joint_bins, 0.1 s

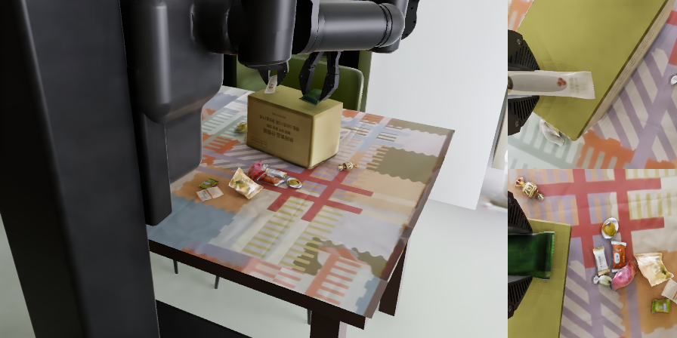R joints -85 -32 88 -58 -18 -54 104, 464 -144 190, -25 10 -96, 13 99 7, 45. L joints -93 11 -91 -62 -7 -20 -90, 519 6 189, 9 5 -99, -31 95 2, 24. Camera -726 -599 656, 77 41 -48, 47 -88 0

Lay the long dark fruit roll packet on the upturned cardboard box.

123 129 140 130 125 124 119 98 125 128 120 129 134 128 134 49
